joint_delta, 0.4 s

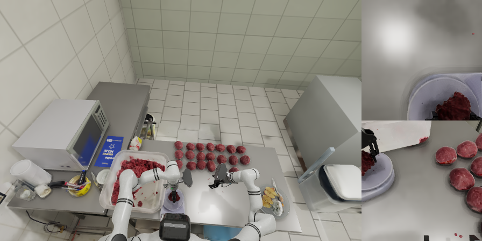R joints 36 85 -77 -81 -109 -99 128, 398 -213 103, 21 44 -87, 93 -38 4, 66. L joints -83 -95 124 74 97 98 -173, 292 31 84, -8 -1 -100, -99 -12 8, 49. Camera -41 -12 1200, 65 3 -76, 7 -100 2

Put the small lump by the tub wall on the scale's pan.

R533496477516500477499500 L512484515488513482534497
